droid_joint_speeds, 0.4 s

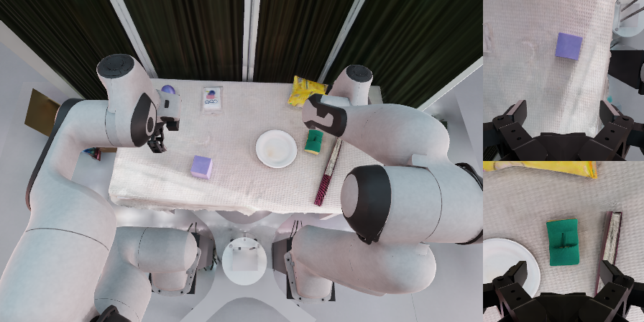R joints -21 0 16 -142 0 143 -33, 469 -285 147, 0 0 -100, -28 -96 0, 85. L joints 1 -42 1 -153 0 112 45, 332 257 317, 2 -2 -100, -100 -3 -2, 85. Camera -1 10 1060, 33 1 -94, 5 -100 1

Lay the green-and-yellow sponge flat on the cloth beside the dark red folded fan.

done
